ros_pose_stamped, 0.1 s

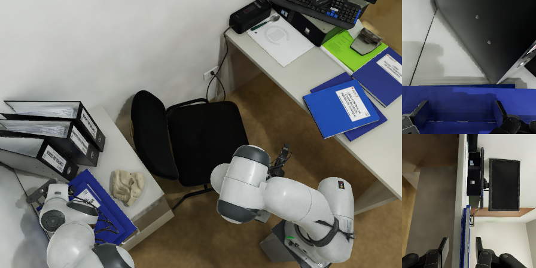R 300 -494 22, 46 -89 -2, 1 -2 100, 42. L 698 409 53, 53 6 -85, 11 -99 0, 89. Camera 137 105 1358, 31 -23 -92, -60 -80 0
right_pose: {position: {x: 0.3000, y: -0.4935, z: 0.0219}, orientation: {x: 0.693, y: 0.170, z: 0.165, w: 0.681}}
right_gripper: {position: 0.0416}
left_pose: {position: {x: 0.6984, y: 0.4092, z: 0.0528}, orientation: {x: -0.959, y: -0.053, z: -0.276, w: 0.016}}
left_gripper: {position: 0.0893}

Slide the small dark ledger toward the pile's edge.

right_pose: {position: {x: 0.3114, y: -0.4509, z: 0.0293}, orientation: {x: 0.677, y: 0.198, z: 0.199, w: 0.680}}
left_pose: {position: {x: 0.6911, y: 0.4109, z: 0.0383}, orientation: {x: -0.959, y: -0.056, z: -0.276, w: 0.018}}
